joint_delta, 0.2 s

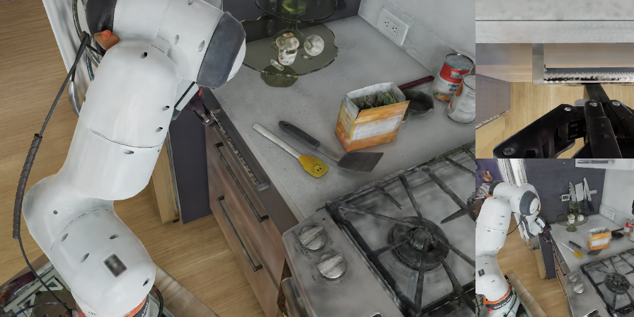R joints -5 31 36 -122 -74 141 -69, 536 258 -84, 37 -21 -90, -42 -91 3, 0. Camera -99 -367 762, 51 42 -75, 65 -76 1

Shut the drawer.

R498529490533487517490499
